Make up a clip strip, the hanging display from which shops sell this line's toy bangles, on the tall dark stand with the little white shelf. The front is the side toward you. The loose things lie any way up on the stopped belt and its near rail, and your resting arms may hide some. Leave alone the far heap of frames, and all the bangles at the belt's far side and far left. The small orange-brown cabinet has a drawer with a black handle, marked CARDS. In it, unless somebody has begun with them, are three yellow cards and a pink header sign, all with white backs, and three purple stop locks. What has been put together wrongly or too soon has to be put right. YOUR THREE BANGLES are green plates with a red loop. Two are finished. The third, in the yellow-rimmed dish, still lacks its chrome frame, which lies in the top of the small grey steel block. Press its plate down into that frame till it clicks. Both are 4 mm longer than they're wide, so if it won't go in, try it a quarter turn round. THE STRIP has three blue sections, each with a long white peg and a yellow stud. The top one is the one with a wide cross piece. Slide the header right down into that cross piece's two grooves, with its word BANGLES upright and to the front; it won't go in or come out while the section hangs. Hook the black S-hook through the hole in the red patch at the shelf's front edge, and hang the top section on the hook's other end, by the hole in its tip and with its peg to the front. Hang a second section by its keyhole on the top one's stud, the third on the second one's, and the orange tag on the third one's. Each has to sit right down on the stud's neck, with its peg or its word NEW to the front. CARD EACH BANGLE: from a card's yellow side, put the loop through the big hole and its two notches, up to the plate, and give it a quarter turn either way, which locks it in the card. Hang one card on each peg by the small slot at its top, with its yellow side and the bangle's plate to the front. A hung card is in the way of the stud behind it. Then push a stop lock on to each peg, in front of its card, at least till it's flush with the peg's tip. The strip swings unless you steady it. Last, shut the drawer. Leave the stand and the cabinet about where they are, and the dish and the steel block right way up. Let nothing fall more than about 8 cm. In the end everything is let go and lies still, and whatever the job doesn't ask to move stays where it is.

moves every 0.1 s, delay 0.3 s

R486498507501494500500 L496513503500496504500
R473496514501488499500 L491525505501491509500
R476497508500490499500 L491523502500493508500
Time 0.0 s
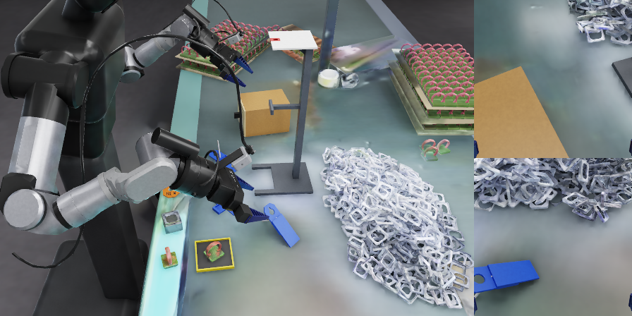C539 R513680430579557524530498405104e396653397 L510681584580555477474498404104e397670596

R475498509500490500500 L492522501500494507460
R470496513501488499500 L490528505501491510460
R476497510501490499500 L491524502500493509460
R476497509500490500500 L493522502500493508460
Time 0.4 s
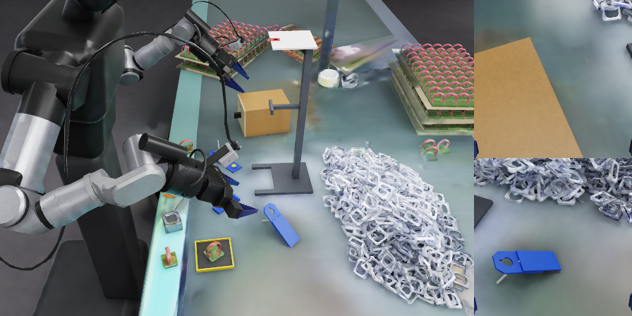C539 R503679435574555538546499411104e389649395 L506690587576564487486497401090e397672594

R471496512501487499500 L491527504500491509468
R476498509501490499500 L492523501500493507483
R476498509501491500500 L492523502500493508495
R470496514501488499500 L490527504500491510500
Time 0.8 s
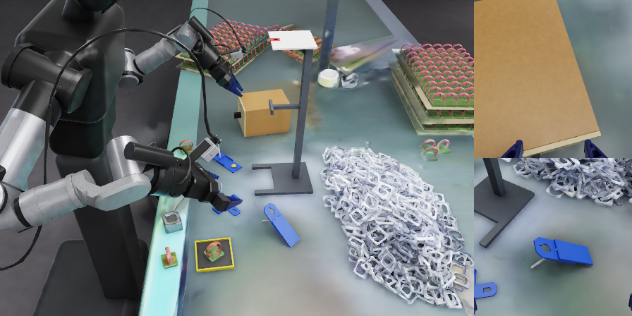C539 R491677441567553552562499421104e381645394 L502701589567574497499497400031e398673591

R475497510500490500500 L492523503500493508500
R476497510501490500500 L492523502500493508500
R474496511501489499500 L491524503501492508500
R476498509501491500500 L492522501500493508500
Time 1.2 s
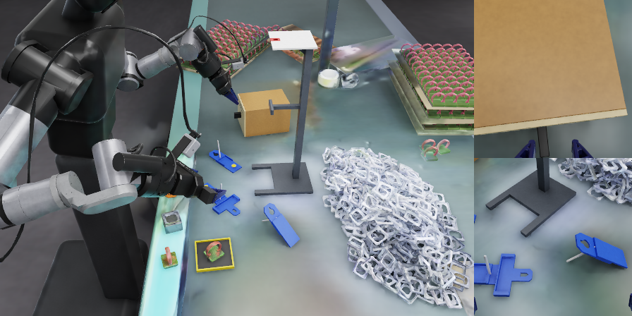C539 R480676445558552562573500431104e375643395 L499711590558582504510498401027e400674588

R487499505500495500500 L496513500500496505500e504498504
R490499505500496499500 L500504500e501497508
R487498506501494499500e497508507
R488498505501495500500e498510507
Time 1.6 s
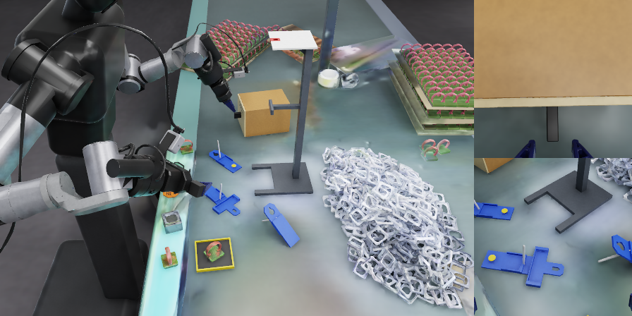C539 R472675449550551570581500441104e372643397 L496719591548587510520500402027e402675586

R492497504500496499500
R493498504500497499500
R494499503500498500500
R494499502500497500500e501510507
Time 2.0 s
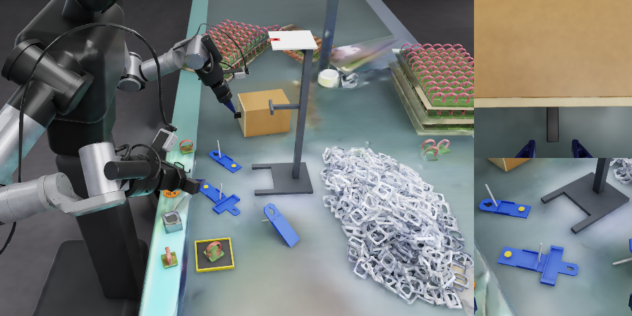C539 R467674451545550574585500448104e371645398 L496719592548587510520500402027e402674587

R494499502e502513508
R497498502501498499500
R496499503
R498500501 Le498498505
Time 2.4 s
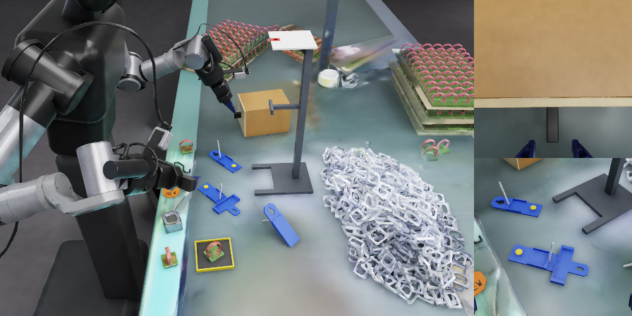C539 R464674452543550575587500451104e370647400 L496719592548587510520500402027e402674588

Re501505503 Le498498505
Re502504502
hold
hold
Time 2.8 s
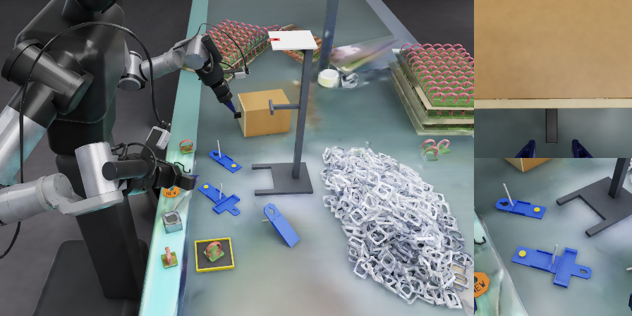C539 R463674453541550576588500452104e370648401 L496719592548587510520500402027e402674588

hold
L502507500
L505512501
L504513501
L503508500
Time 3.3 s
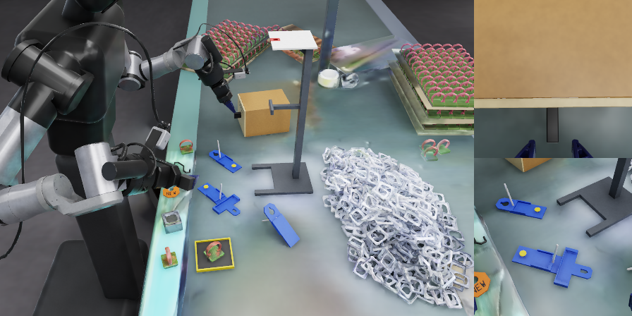C539 R463674453542550576588500452104e370649402 L496720592549587510520500402027e402674588

L503506499
L504505499
L504505499
L504505500
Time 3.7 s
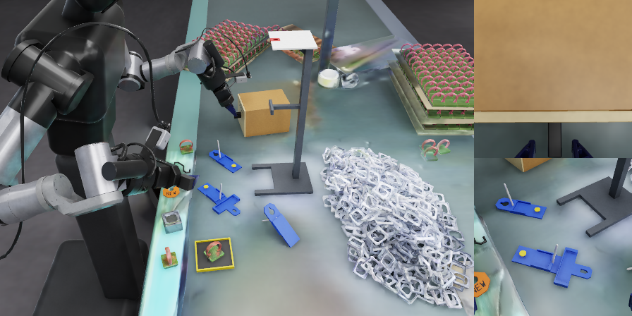C539 R463674453542550576588500452104e370649402 L498724592548587510520500402027e403674588

L504505500
L503505500
L503504499
L502502499500500500474
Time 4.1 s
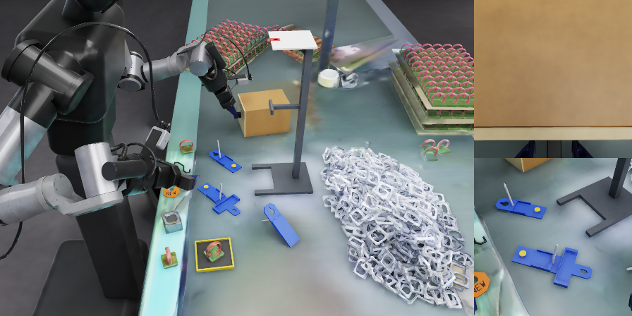C539 R463674453542550576588500452104e370649402 L499726593548587510520500402027e404674588

L501500499500500500474
L501499499500500500487
L501499499500500500492
L501499499500500500492
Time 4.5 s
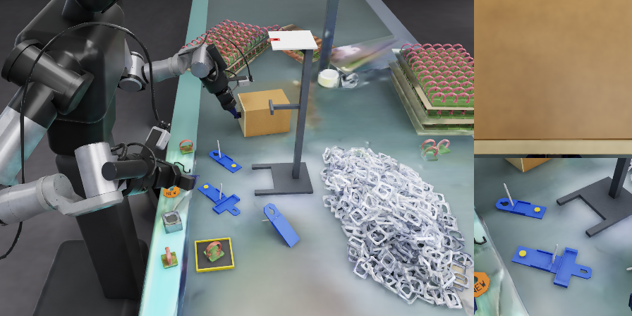C539 R463674453542550576588500452104e370649402 L499727593548587510520500402009e404674587

L500499500500500500492
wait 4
L498501499
L496503499
L495505499
L494506499
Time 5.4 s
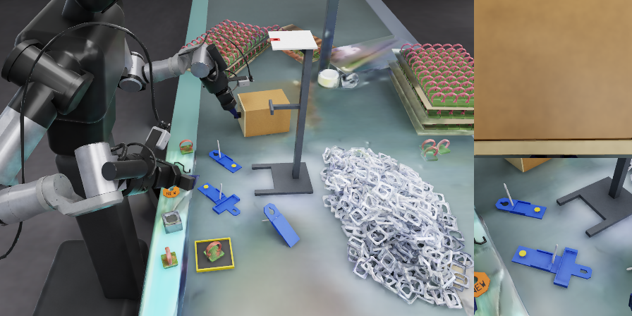C539 R463674453542550576588500452104e370649402 L499727592548587510520500402009e404674587

L492507498
L491509498
L489509498
L487509497
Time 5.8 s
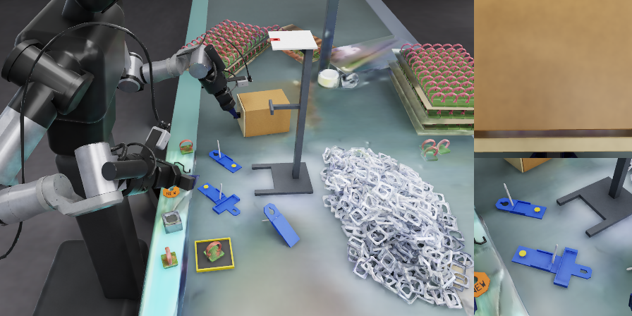C539 R463674453542550576588500452104e370649402 L499727592550586510520500402009e402675587

L487509497
L487509497e491499504
L486509497e491499504
L486509497
